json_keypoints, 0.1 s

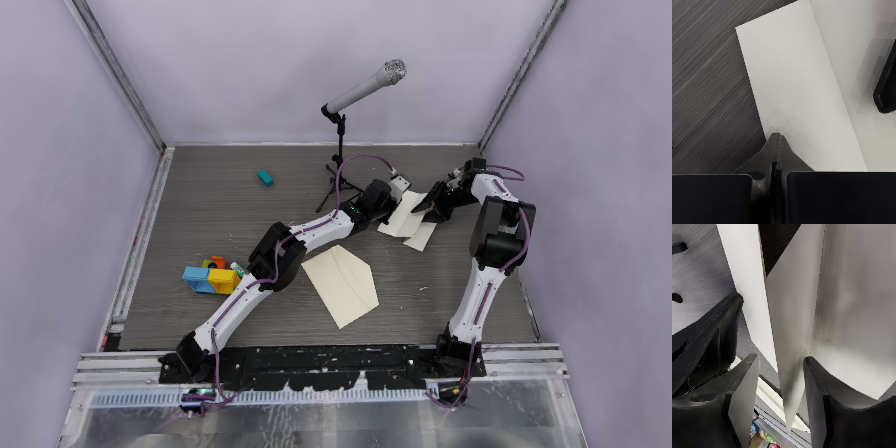R 428 -293 44, 28 57 -78, -44 -64 -63, 34. L 460 -213 22, 58 -64 -51, -74 -67 -1, 0. Camera -145 -3 951, 51 -3 -86, -2 -100 2
{"right": {"points": [394.4, -361.4, 136.9, 440.0, -276.0, 61.0, 416.0, -310.9, 26.8]}, "left": {"points": [390.9, -136.5, 83.1, 452.9, -220.0, 22.3, 467.8, -206.7, 22.4]}}

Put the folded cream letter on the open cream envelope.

{"right": {"points": [394.7, -367.1, 144.4, 435.0, -294.5, 57.2, 426.6, -307.7, 44.6]}, "left": {"points": [386.4, -132.9, 73.3, 445.8, -213.8, 6.8, 460.6, -200.5, 6.8]}}
